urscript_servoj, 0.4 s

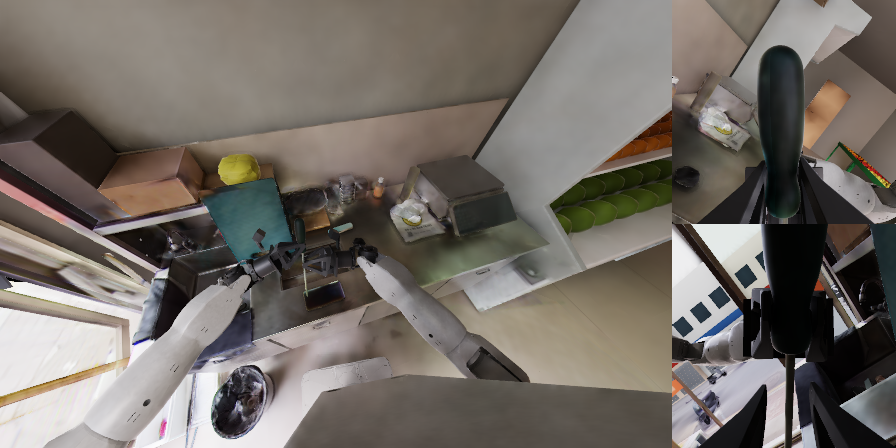R joints -6 -18 31 96 -46 -28 56, 445 106 236, -3 98 17, 81 13 -58, 31. L joints 3 50 -29 -106 78 8 46, 480 111 283, 29 -93 21, -81 -12 57, 24. Torso joints -214. Base. Head -8 52. Camera 167 52 778, 60 -9 -79, -15 -99 0
servoj([-0.1092, -0.3150, 0.5400, 1.6788, -0.7996, -0.4868, 0.9848]) # right
rq_move(167) # right
servoj([0.0490, 0.8759, -0.5106, -1.8448, 1.3622, 0.1442, 0.8001]) # left
rq_move(186) # left
set_torso([-0.214])
set_base([0.000, 0.000, 0.0000])
set_head([-0.1430, 0.9059])

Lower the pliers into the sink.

servoj([-0.1100, -0.4024, 0.4967, 1.6791, -0.8035, -0.4856, 1.0521]) # right
rq_move(53) # right
servoj([0.0090, 1.0428, -0.4571, -1.7970, 1.3175, 0.1402, 0.9531]) # left
rq_move(255) # left
set_base([0.000, 0.000, -0.0003])
